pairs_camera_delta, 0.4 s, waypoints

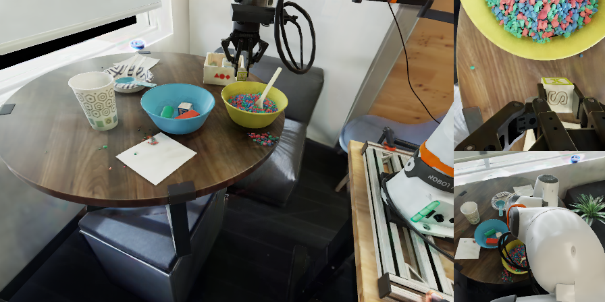R 43 -236 705, -7 82 57, -98 4 -17, 29. Camera 359, 9 -75 -65

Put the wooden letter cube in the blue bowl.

position x=-10 y=-19 z=-34 rotation rx=+0.4 ry=-0.1 rz=+0.4 grip=-29
